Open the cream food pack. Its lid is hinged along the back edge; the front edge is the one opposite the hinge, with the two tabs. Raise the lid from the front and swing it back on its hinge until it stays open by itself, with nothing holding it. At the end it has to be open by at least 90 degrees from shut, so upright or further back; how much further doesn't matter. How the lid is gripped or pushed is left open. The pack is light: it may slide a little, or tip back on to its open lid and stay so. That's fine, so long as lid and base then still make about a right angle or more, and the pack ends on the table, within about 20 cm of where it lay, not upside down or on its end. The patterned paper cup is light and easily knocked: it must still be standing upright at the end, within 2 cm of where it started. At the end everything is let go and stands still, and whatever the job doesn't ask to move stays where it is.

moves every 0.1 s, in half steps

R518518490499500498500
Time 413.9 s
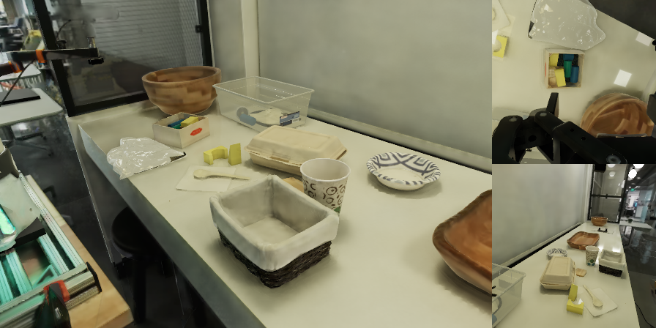C527 R445488473475595517418470549089e383421371

R537536479498502497500
R556554468497502495500
R569568459494500492500
R574574455496500491500
R555556466497498492500
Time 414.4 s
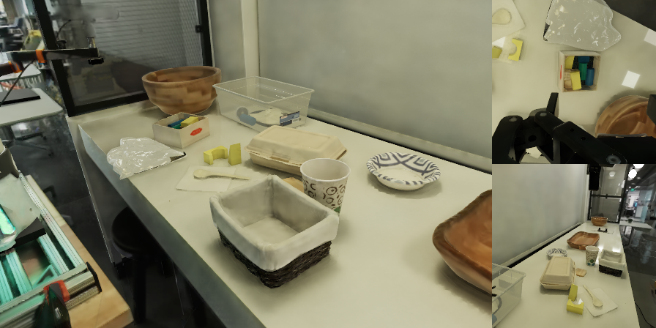C527 R453497468477596515419472551089e385421372

R553554468497498492500
R556556465496498491500
R566564461496500488500
R552552466498500490500
R552554466496500491500
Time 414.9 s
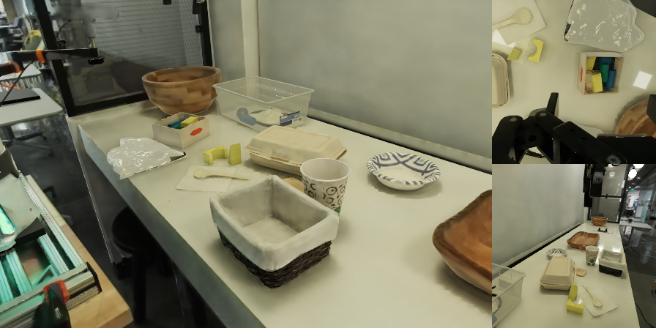C527 R462507463480597513418476553089e388421374

R555558464496498491500
R564564460496498491500
R550552467497498492500
R553556465497498492500
R556558465496498491500
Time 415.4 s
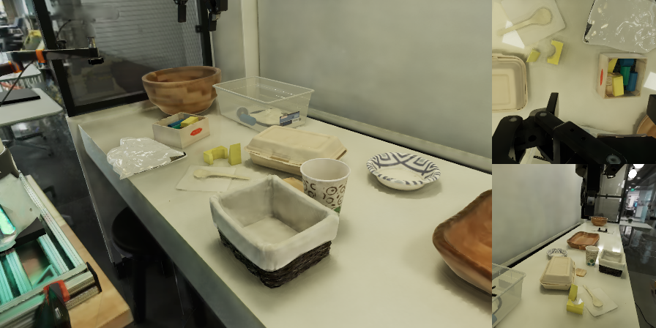C527 R470515458482598511418479554089e391421377

R563566461495498489500
R547552467496498491500
R549556465497498492500
R553560465496498491500
R562568459496498491500
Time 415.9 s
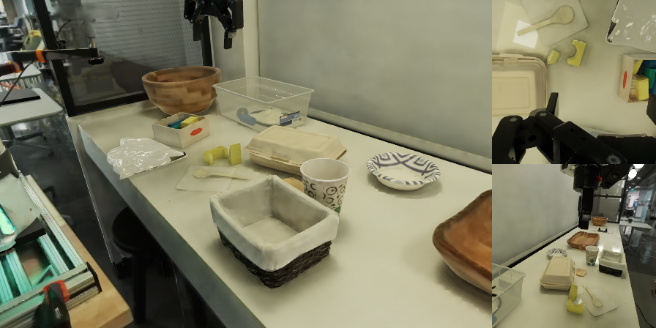C527 R480526453486599509418484555089e395422381

R547554467496498491500
R549558465494498492500
R550560467494498492500
R557568462496498491500
R546554468497498492500
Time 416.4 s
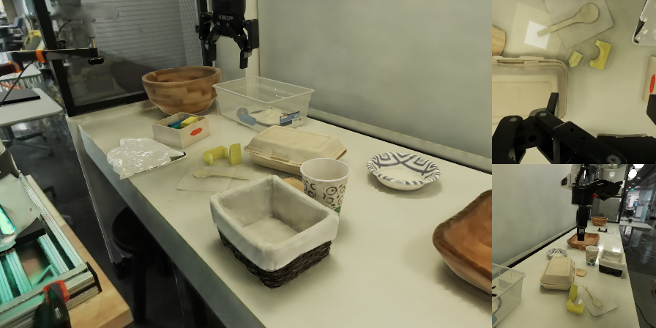C527 R487536449489599507418487556089e400424384

R547560467497498492500
R550564467494498492500
R553572465493498490500
R543558470494498492500
R543562470494498492500
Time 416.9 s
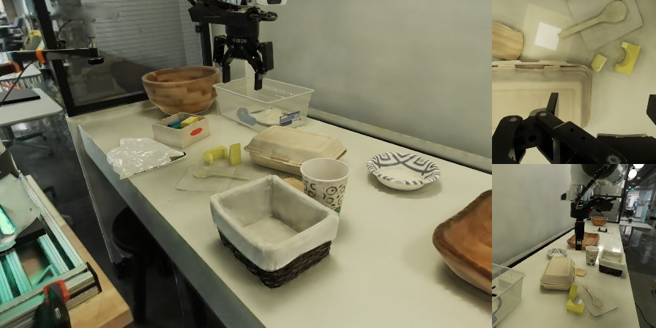C527 R495549443493600504418492557089e407426390

R544566472496498491500
R547570469496496491500
R538560474497496492500
R530558476495496493500
R525550483497498495500
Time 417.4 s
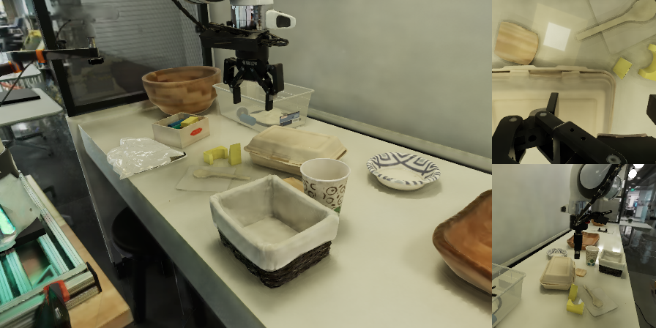C527 R501560440496600502418496558089e413430394

R521544488498498494500
R521538488498498494500
R518530487498498494500
R516524488
R515520490
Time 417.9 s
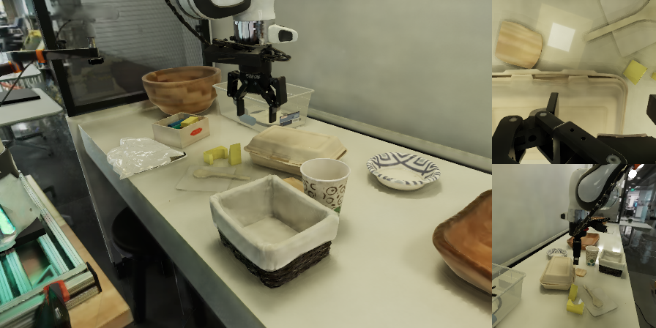C527 R503566439497600500419498558089e416432397

R515520490
R515520490
R515520490
R513514491
R511508495
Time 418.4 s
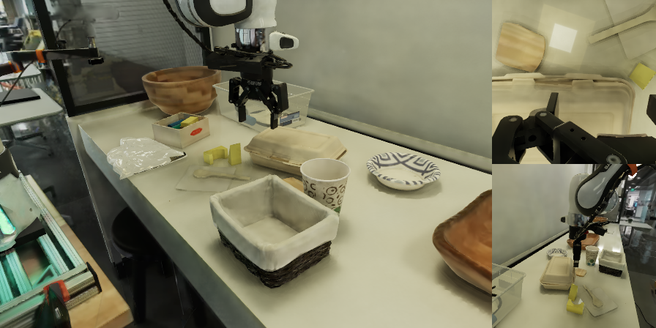C527 R503570438498600500419498558089e418433398

R509502496
R510498498
R510498498
R509498496
R508500497
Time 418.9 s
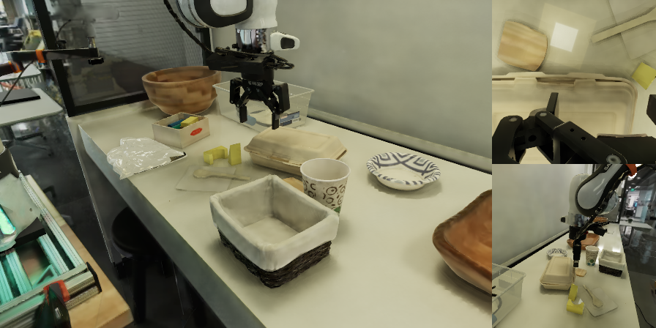C527 R504570438499600500418499558089e418434398

R503500498
hold
hold
hold
hold
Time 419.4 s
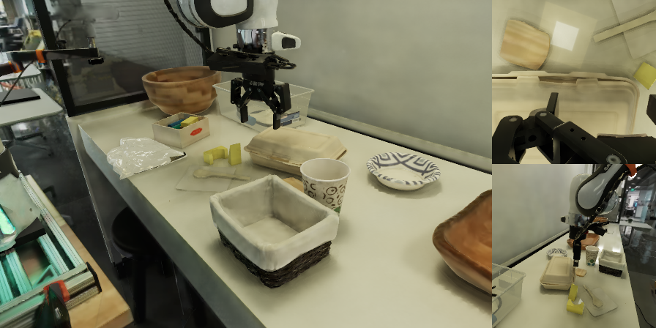C527 R505570438499600500418499557089e419434398

hold
hold
hold
R504526492499502498460
R508546487499504498460
R508556484499506498460
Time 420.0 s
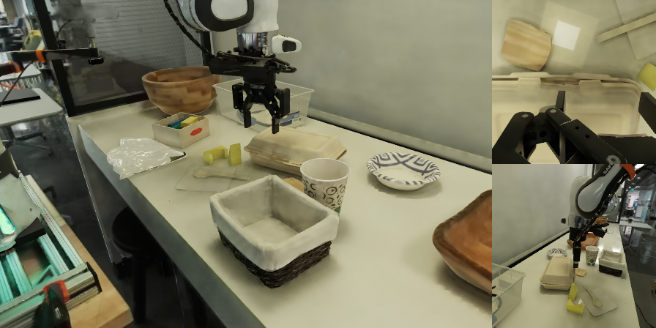C527 R506573437500600500418500558071e420435399

R506560488500504500470
R502552496501504502480
R501542502501502502490
R501532504
R503524505
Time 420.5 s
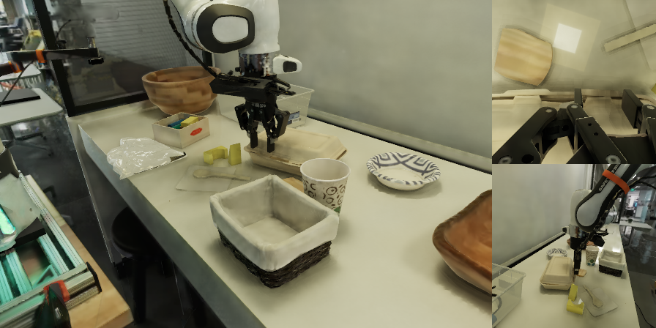C527 R506582435500600499419500559046e424438402

R505520507
R505518507
R506518505
R506518505
R506516505
